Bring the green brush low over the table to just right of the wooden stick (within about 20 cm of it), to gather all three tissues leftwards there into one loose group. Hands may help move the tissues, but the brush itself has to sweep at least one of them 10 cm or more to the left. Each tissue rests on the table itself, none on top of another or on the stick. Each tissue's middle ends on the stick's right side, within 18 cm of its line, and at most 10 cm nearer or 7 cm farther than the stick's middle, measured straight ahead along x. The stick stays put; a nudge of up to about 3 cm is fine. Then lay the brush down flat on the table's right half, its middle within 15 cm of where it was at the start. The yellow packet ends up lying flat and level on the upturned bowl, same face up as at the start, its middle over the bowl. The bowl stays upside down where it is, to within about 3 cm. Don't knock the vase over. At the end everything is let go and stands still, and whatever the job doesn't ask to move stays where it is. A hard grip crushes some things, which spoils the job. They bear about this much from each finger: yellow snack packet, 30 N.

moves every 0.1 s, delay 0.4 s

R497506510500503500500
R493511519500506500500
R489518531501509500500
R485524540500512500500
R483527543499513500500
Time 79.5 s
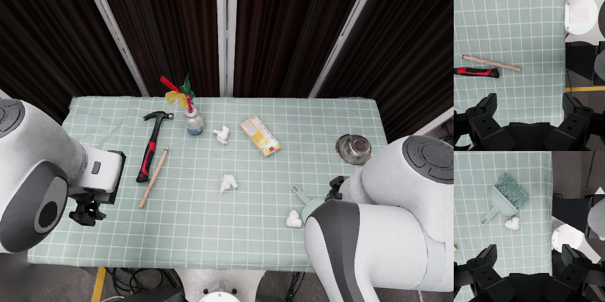C567 R554659268500600493491493401085e544568156 L429654283500600498489498401085e418569167

R483529546498513500500
R483529547499514501500
R483529548499514501500
R487523537499511501500
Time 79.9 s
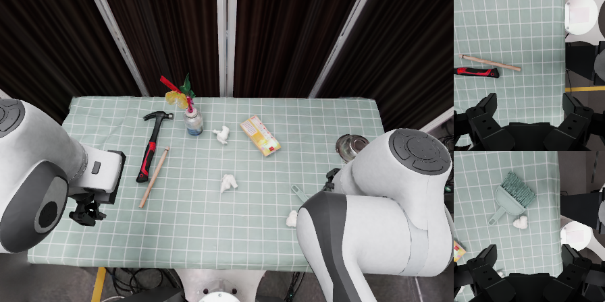C567 R553661274500600496485496401085e544566160 L429654283500600498489498401085e418569167

R487523537499511501500
R486523539499512501500
R485525544500514501500
R487522536500511501500
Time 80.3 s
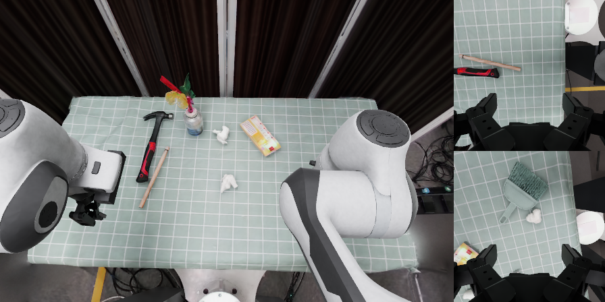C567 R549668286500600496473497404085e544562176 L429654283500600498489498401085e418569167

R487524537499511501500
R487525539500512501500
R486527544500514501500
R489523536500511501500
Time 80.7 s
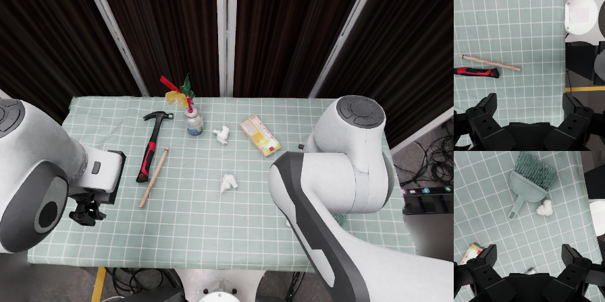C567 R545674297500600497462497407085e545561190 L429654283500600498489498401085e418569167

R489524537500511500500
R488525540500512500500
R487527544500513500500
R490523536500509499500
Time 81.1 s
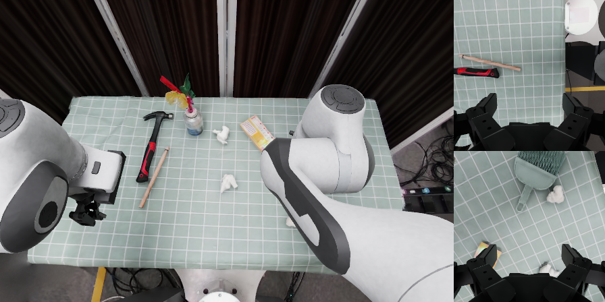C567 R542680306500600497453497412085e545562202 L429654283500600498489498401085e418569167

R490525538500510499500
R489527540500511499500
R486528545501512498500
R488524536500509498500
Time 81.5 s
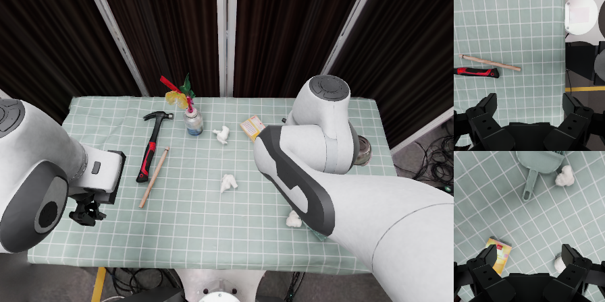C567 R539685316498600497443497418085e546565213 L429654283500600498489498401085e418569167

R487526538500509498500
R487527540501511499500
R486529545501512499500
R490524537501510498500
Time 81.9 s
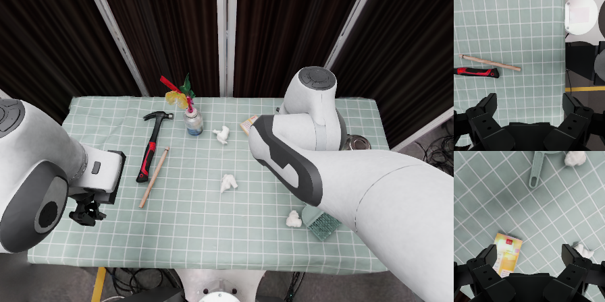C567 R536691326498600498435497424085e546569224 L429654283500600498489498401085e418569167

R490527538501510498500
R490529541501511498500
R489530543501511498500
R492526537501509498500
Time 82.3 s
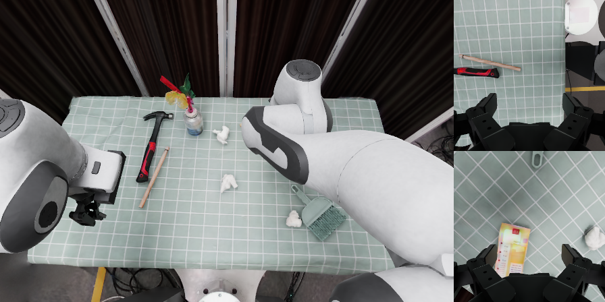C567 R533696335498600498428497431085e546574234 L429654283500600498489498401085e418569167

R494529530501507498500
R496529524500506498500
R497529520501505498500
R497527518501504497500
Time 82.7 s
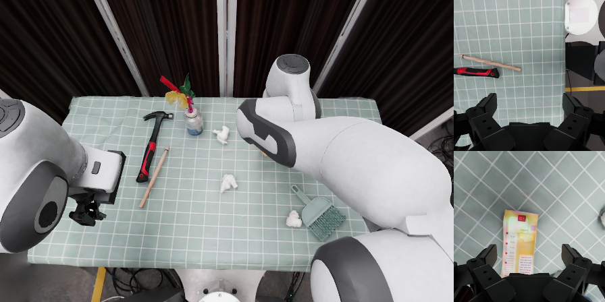C567 R530702344498600499421498438085e545580242 L429654283500600498489498401085e418569167

R498524516501503497500
R499517513501503498500
R499515510501502498500
R501514508
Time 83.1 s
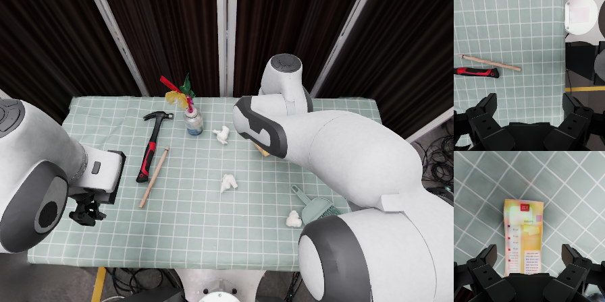C567 R528709350498600499418497442085e544586249 L429654283500600498489498401085e418569167

R501514507
R501515506
R500516506
R500515506
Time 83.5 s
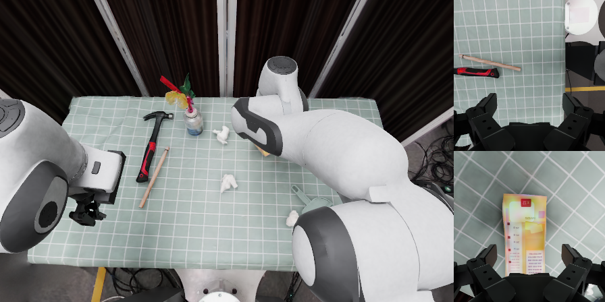C567 R528713352498600498417498444085e543589252 L429654283500600498489498401085e418569167

R500512506
R501509506
R501507506
R501507505
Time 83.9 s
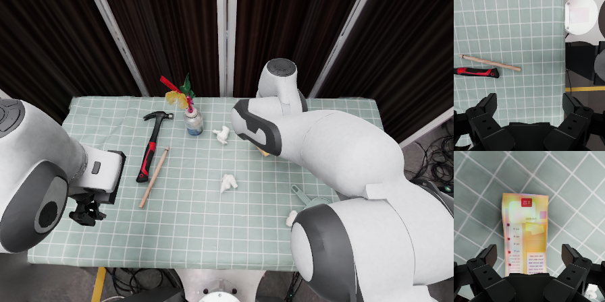C567 R528716352498600498417498444085e543591253 L429654283500600498489498401085e418569167

R500506504
R500505503
R500503502
hold
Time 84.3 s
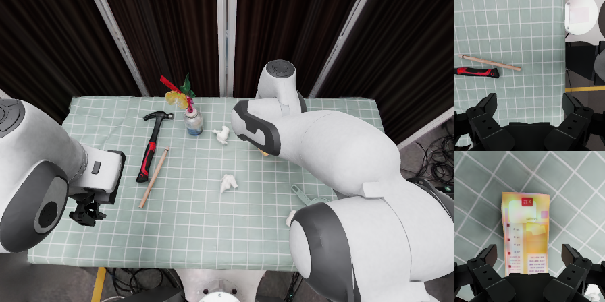C567 R528717353499600499417498444085e543592253 L429654283500600498489498401085e418569167

hold
hold
hold
hold
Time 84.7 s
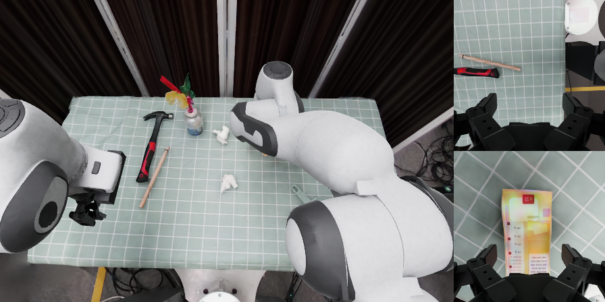C567 R528719353500600499417500445085e542593254 L429654283500600498489498401085e418569167

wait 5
R500507500
R500514501
R500519502
R500521502
R500516503
R501510504
R501504505
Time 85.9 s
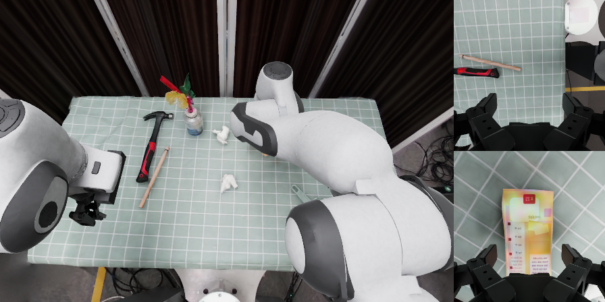C567 R528720353500600499417500445085e542594255 L429654283500600498489498401085e418569167

R501502505
R500501504
R500502504
R500502503501499500482
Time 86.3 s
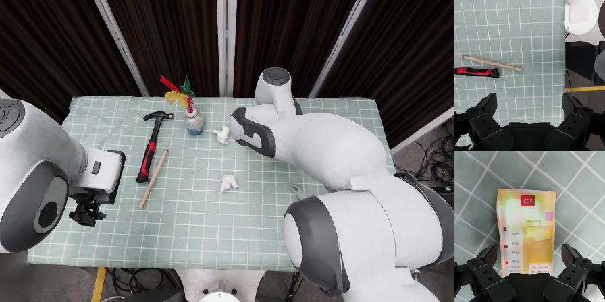C567 R528724353500600499417499445085e542596256 L429654283500600498489498401085e418569167

R500503502501499500482
R500502501500499500485
R500501500500499500494
R500502499
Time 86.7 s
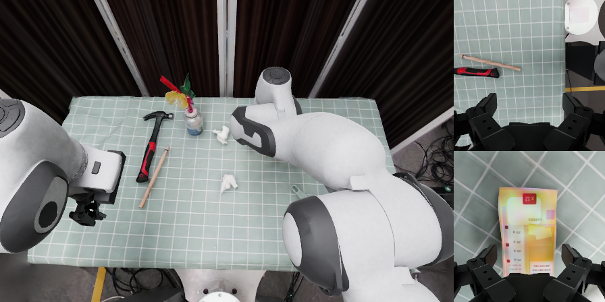C567 R528724354500600499417500445083e542596257 L429654283500600498489498401085e418569167

R500501499
R500501499
R500501499
R500501499
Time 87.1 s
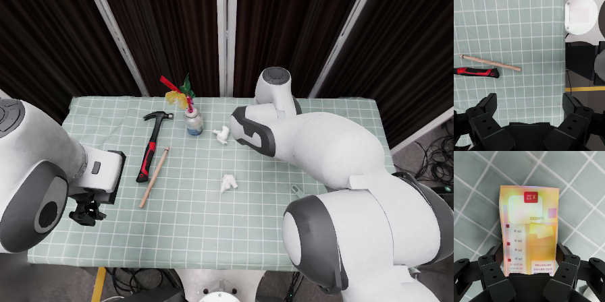C567 R528724355500600500417500444067e542596257 L429654283500600498489498401085e418569167

R500501499
R500501499
R500489499
R500477499
R501456498
R501437498
R512434494
R523439490
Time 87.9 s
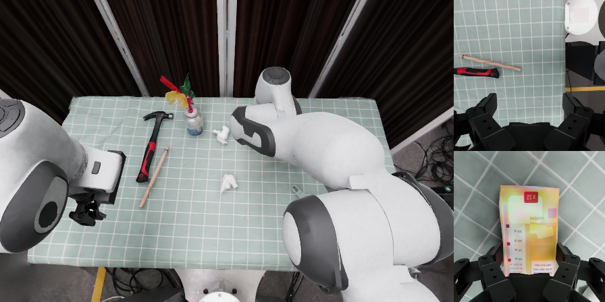C567 R528724355500600500417500444067e542596256 L429654283500600498489498401085e418569167

R536458486
R545475481498502501500
R549487479497502502500
R535491480497502502500
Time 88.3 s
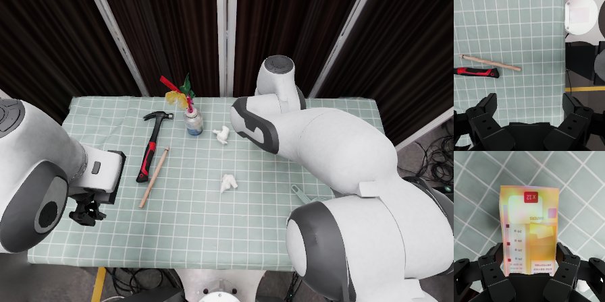C567 R528715356501600501418501443067e542592254 L429654283500600498489498401085e418569167

R533490481498501503500
R532488482499501503500
R537487482499501504500
R530486484500502504500
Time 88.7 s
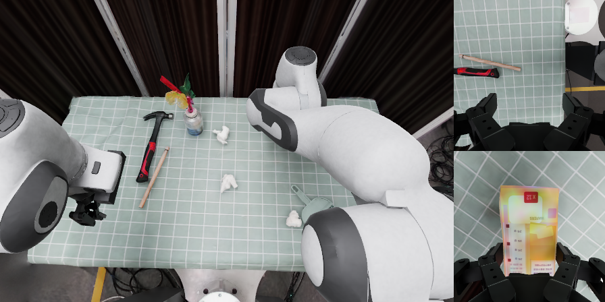C567 R543707355503600501418503443067e546587250 L429654283500600498489498401085e418569167

R533486485500502504500
R534487485501501503500
R538487485501501503500
R530488486501501503500
